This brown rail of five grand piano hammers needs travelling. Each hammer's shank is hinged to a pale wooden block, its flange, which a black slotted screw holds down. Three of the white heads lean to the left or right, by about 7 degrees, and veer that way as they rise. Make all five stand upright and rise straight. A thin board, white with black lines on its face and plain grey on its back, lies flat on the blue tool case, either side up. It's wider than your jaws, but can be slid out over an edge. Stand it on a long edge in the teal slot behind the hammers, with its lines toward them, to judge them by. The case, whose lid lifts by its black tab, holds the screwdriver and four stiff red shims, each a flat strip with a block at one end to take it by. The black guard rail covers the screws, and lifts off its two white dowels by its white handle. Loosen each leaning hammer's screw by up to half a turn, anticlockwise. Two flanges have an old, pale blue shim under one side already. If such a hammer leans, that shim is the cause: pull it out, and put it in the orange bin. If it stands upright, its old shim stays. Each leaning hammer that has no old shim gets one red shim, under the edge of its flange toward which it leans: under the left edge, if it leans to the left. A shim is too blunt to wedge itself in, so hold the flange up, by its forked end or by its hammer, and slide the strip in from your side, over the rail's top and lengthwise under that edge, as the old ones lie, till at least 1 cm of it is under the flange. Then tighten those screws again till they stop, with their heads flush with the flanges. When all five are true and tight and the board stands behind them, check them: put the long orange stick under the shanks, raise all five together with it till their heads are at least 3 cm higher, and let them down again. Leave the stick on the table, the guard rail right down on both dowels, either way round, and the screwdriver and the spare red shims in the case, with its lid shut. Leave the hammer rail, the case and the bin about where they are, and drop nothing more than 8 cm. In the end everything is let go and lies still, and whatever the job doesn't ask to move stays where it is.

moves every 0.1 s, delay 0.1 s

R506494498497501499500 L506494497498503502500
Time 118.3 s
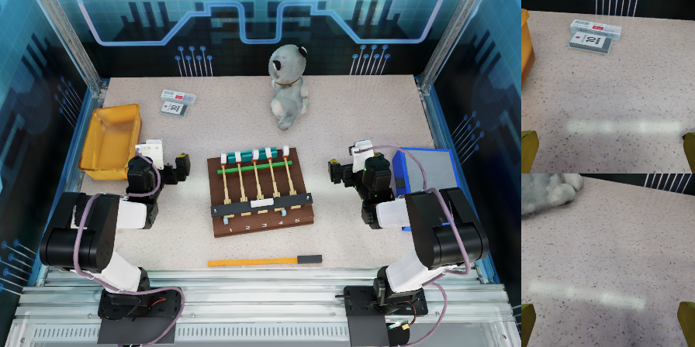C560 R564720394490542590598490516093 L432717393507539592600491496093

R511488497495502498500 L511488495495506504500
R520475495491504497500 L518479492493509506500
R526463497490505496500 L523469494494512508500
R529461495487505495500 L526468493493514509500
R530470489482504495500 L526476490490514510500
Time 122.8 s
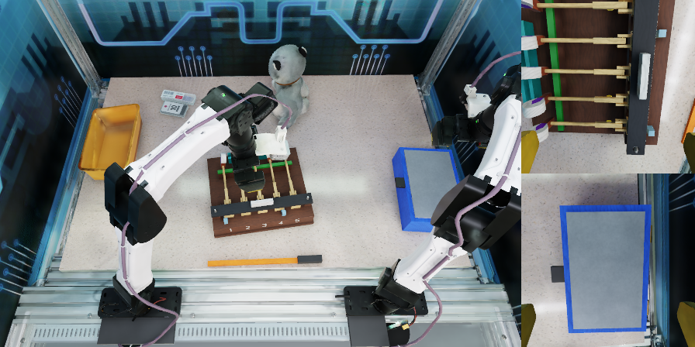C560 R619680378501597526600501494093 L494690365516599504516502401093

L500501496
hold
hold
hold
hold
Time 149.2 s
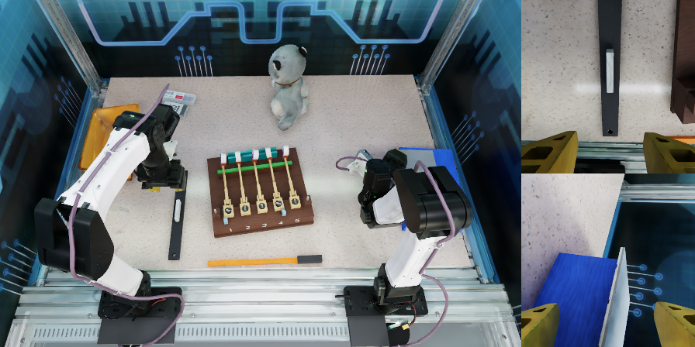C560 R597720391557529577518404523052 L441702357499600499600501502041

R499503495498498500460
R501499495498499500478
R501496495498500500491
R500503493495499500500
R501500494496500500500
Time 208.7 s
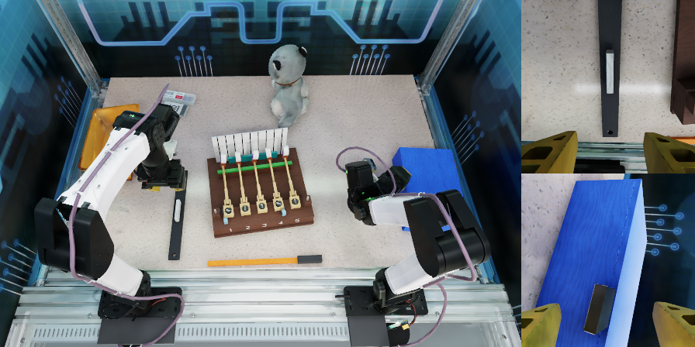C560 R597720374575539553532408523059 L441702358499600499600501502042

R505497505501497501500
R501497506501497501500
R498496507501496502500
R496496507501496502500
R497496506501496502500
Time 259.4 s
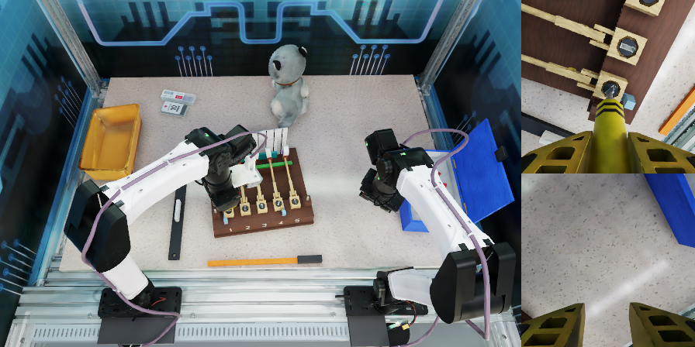C560 R573709353511598517582501443027 L476706352503600504550502413021

L500503499497445498490
L500503499496433497490
L500503499496427497490
L500503500496424497490
L500503500496423497490
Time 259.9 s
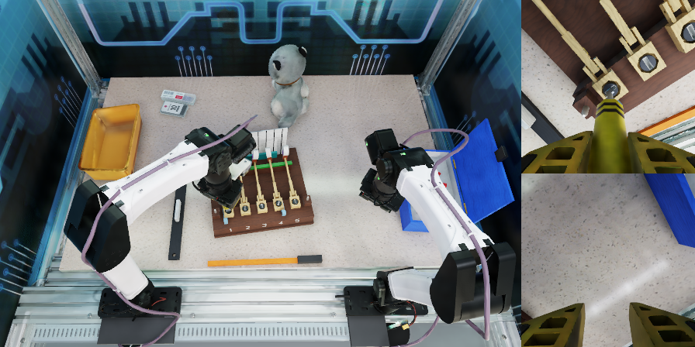C560 R573709353511598517582501443027 L477706351503600503591499459021

L500503500496422497490
L499503500496422497490
L499503500497442498490
L498503500498463499490
L498503500499479500490
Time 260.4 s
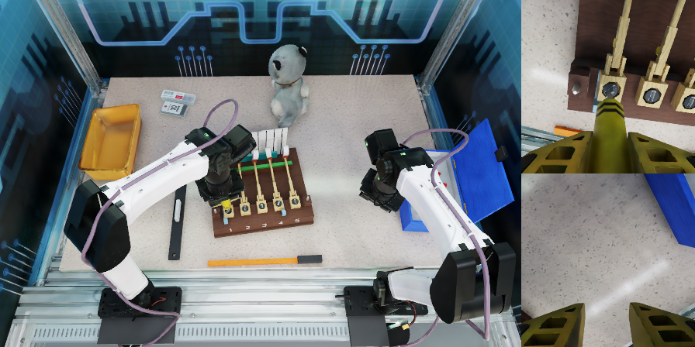C560 R573709353511598517582501443027 L477706351504600503593496537021

L498503500499488501490
L498503500499492501490
L498503501500494501490
L498503501500496501490
L498503501
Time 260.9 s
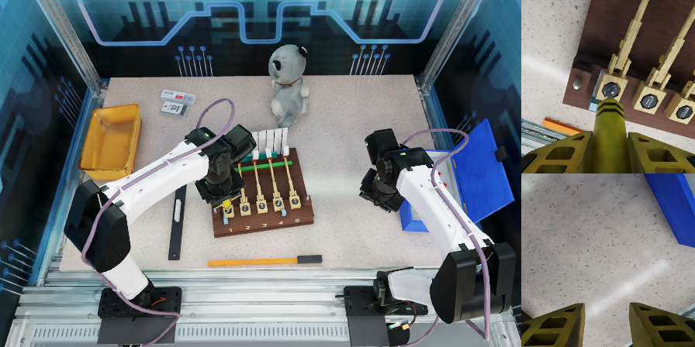C560 R573709353511598517582501443027 L477706351504600503587495549021

L498503500
L498503500500503501490
L498503500500506502490
L498502500500509501490
L497501500501512501490
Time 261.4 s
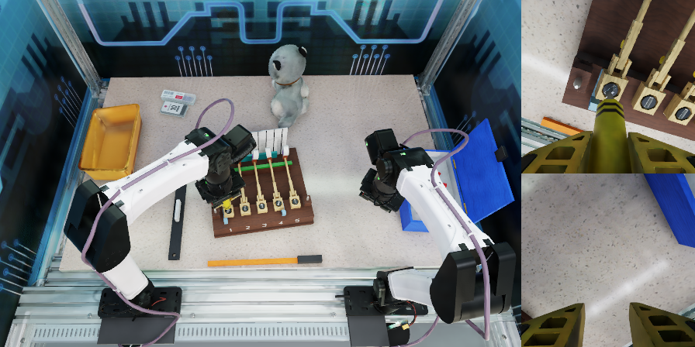C560 R573709353511598517582501443027 L477706351504600503587495550021

L497498499502511501490
L497496499502508500490
L496493498503506499490
L496490498504505498490
L496487498505505498490
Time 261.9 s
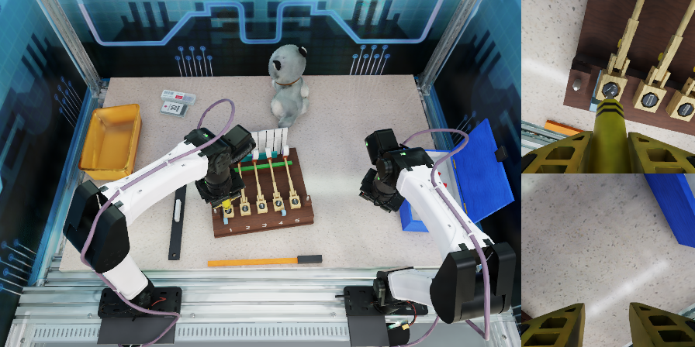C560 R573709353511598517582501443027 L477706351504600503589495545021

L496485498505505497490
L496485498505505498490
L497485498504505498490
L497486499504504498490
L497487499503504499490
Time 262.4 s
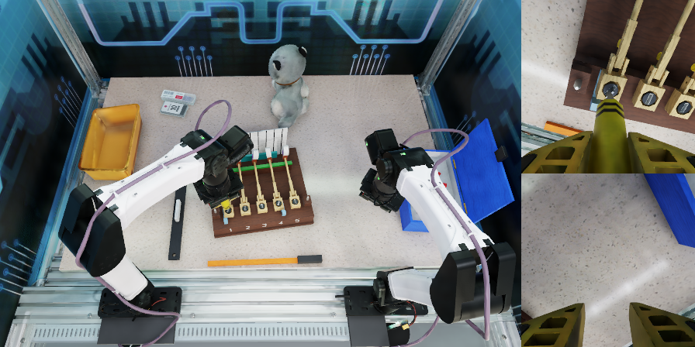C560 R573709353511598517582501443027 L477706351506600505589493544021

L497487499503504499490
L497487499503504499490
L497488499503504499490
L497490499502503499490
L498494498
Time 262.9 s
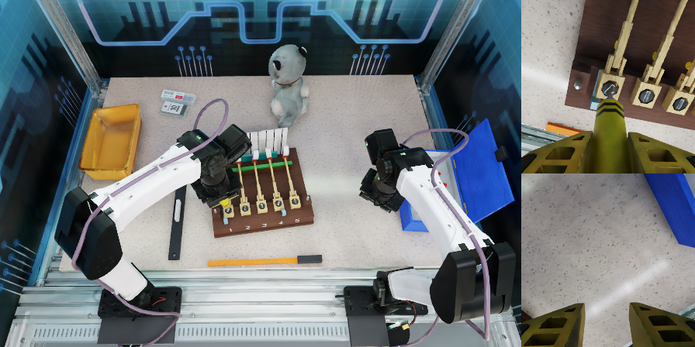C560 R573709353511598517582501443027 L476704351507599508590490542021

L500497498
L501499499
L502499500
L503498500
L503498501
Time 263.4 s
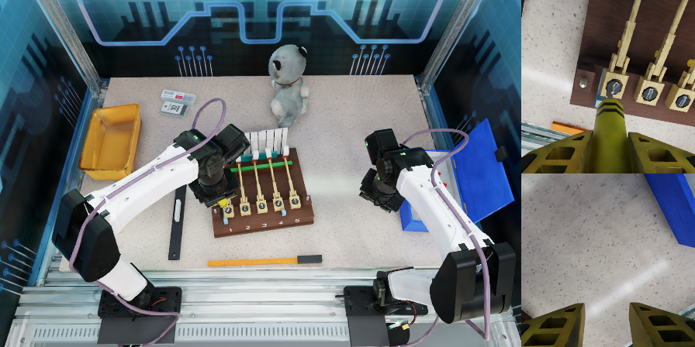C560 R573709353511598517582501443027 L475703350507599507591491541021

L496497502
L490496503500500500490
R494501500500498500500 L475494505500500501490
R487501500500496500500 L464491505500500502490
R485502500500495500500 L464491503
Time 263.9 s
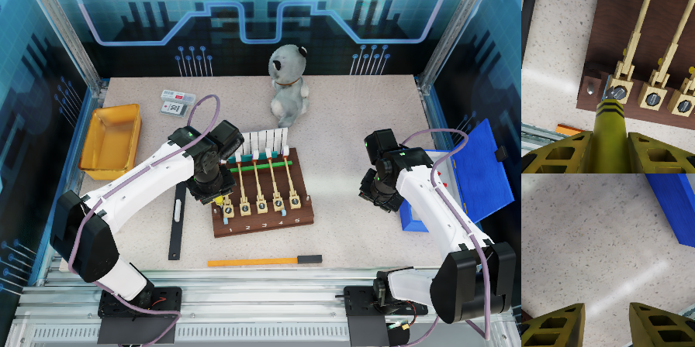C560 R572709353511598517583501444027 L471701352507599508590490542021

R477504500500492500500 L461494500499502503490
R469506501500490500500 L459498498498503503490
R465507501500488500500 L458500497497503503490
R463509503499488500500 L457502494497503502490
R462509504500488500500 L457504492496504501490
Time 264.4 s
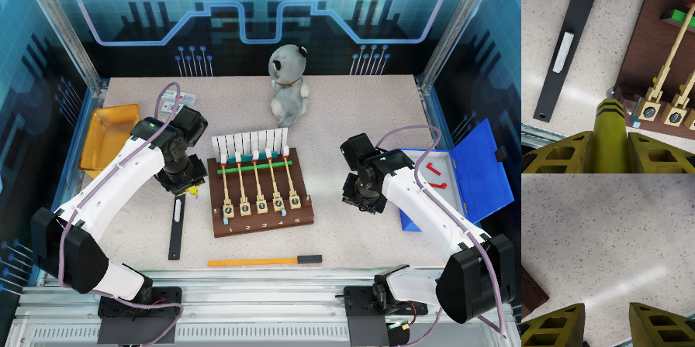C560 R560710352507598518592501460027 L455696356505599511589490544021

R461507506501488500500 L458505491496504500490
R458505508502488501500 L460506490496505499490
R456503510502488501500 L463507488496506498490
R457502510503488501500 L468507488496506496490
R455502510503487501500 L477507489496506496490
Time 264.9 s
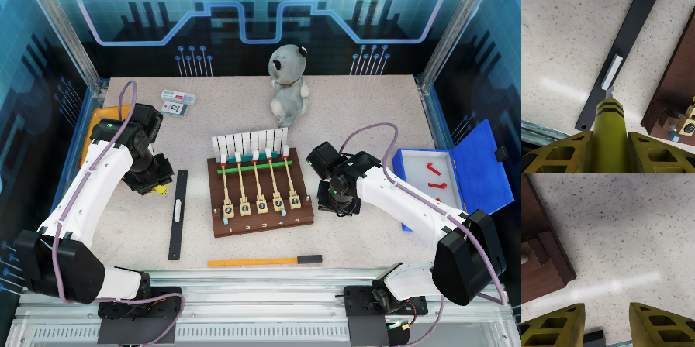C560 R545713350504598517598499481027 L436695355503599511589492545021

R455503509503487501500 L486507491497506496490
R456503510503487501500 L494508492497505496490
R460503509503488501500 L499508493497504496490
R465503509502488501500 L502508494497503496490
R469502508502489501500 L504508494497502496490
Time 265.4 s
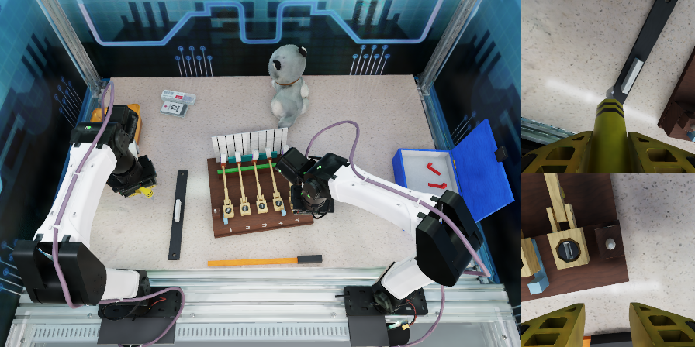C560 R529715350500598518600500498027 L429695354504599510590492542021

R472502508502490501500 L505508494497501496490
R476502507501491501500 L505507494497501496490
R480501507501493501500 L505507494497500497490
R483501506501494501500 L504506496498500497490
R484501505501494501500 L503503498
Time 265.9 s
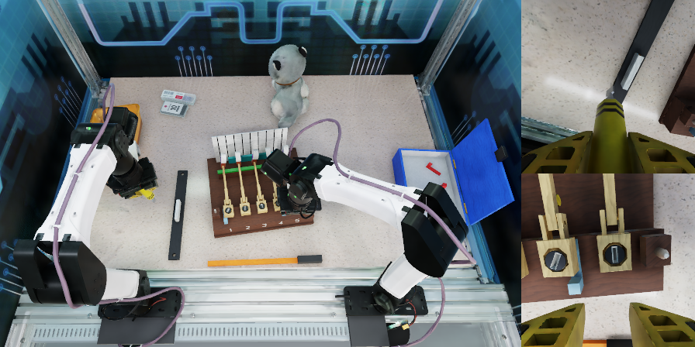C560 R521716351498598519600500508027 L429696352506600508591491541021

R483502505501494500500 L502501500
R483502505501494500500
R483502505500495501500
R487502505501496501500
R489501505501497501500
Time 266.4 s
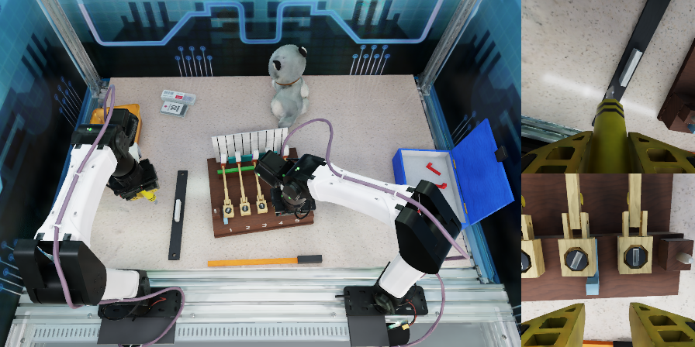C560 R518716351497598519599500513027 L430697352508599507591490541021

R491501505500497501500
R492501505
R492501505
R493502505
R494502503
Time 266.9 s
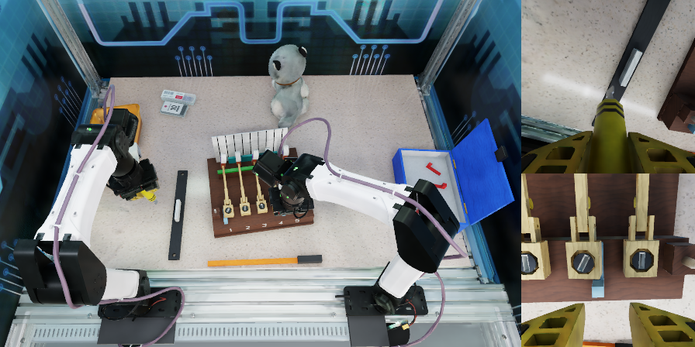C560 R516716352497598520599500515027 L430697352508599507591490541021

R496501502
R497500501
R498499501
hold
hold
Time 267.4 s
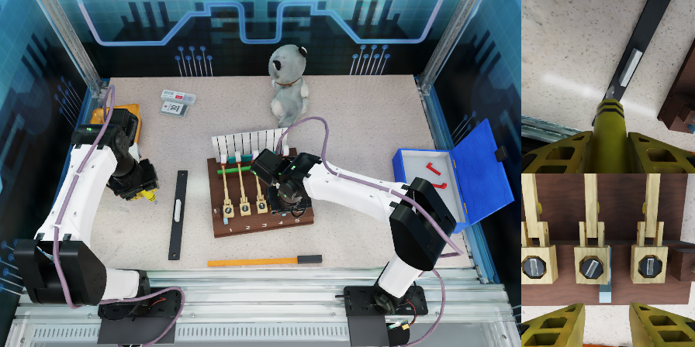C560 R515717352496598519599501516027 L430697352508599507591490541021

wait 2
R501503499
R501505499499500498500
R501508498
R501510498498500497500
R500510498
R500510497499500497500
R500510497
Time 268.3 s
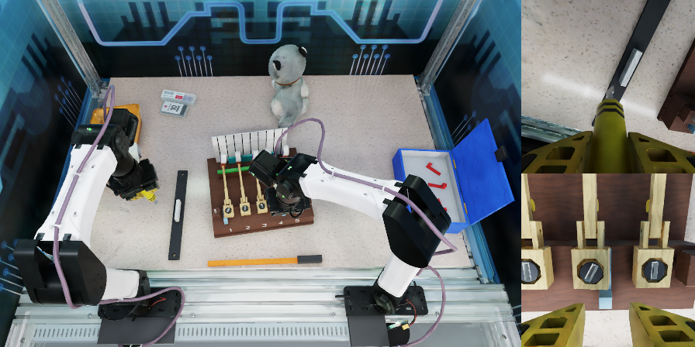C560 R515719352498598518599499516027 L430697352508599507591490541021

R501510496499500497500
R502511496498501497500
R503512496498501497500
R502512496498501497500
R502511495498501497500
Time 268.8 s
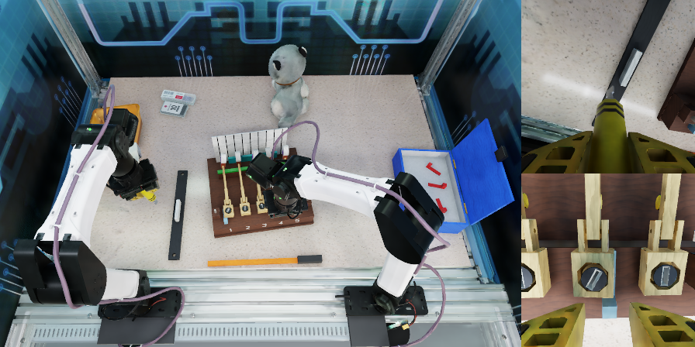C560 R514722352500599516599497517027 L430697352508599507591490541021

R503509495499501497500
R503506495
R503504496
R504504496
R504504496
